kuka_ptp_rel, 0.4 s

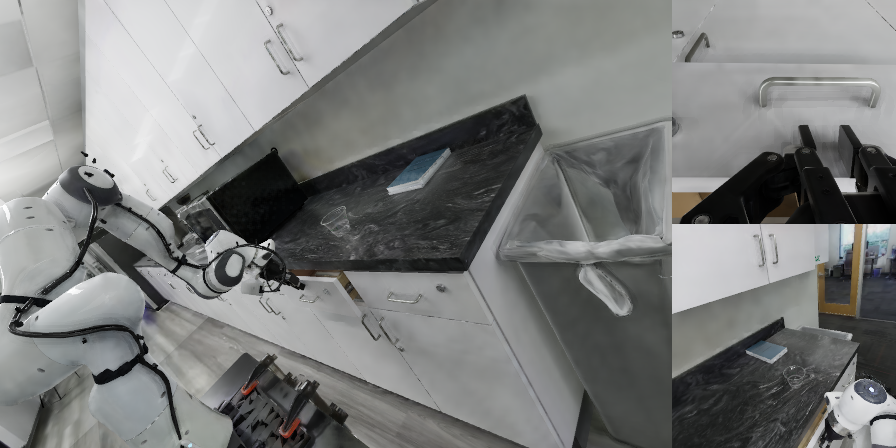R joints 65 42 -21 -130 29 184 18, 476 331 -70, 37 2 -93, -5 100 0, 25. Camera 120 -692 382, 50 81 -30, 62 -58 -53

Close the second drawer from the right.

PTP_REL {A1 -1.38, A2 -0.01, A3 0.49, A4 0.88, A5 -0.55, A6 -0.67, A7 -0.50}
GRIP(24.3)
